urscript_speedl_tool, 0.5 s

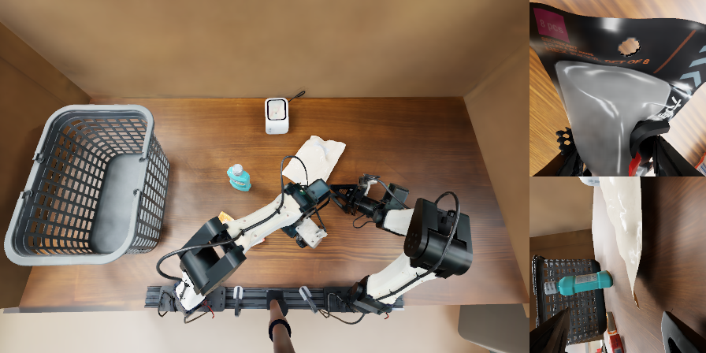R 237 832 265, -83 23 51, 18 97 -14, 62. L 90 823 153, 7 100 -7, -68 0 -74, 48. Camera 885, 0 93 36, 100 0 0

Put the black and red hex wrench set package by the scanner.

speedl(in_tool([0.000, 0.000, 0.000, 0.00, 0.00, 0.00]), a=5) # right
rq_move(105) # right
speedl(in_tool([-0.004, -0.002, 0.046, 0.00, -0.01, 0.00]), a=5) # left
rq_move(191) # left
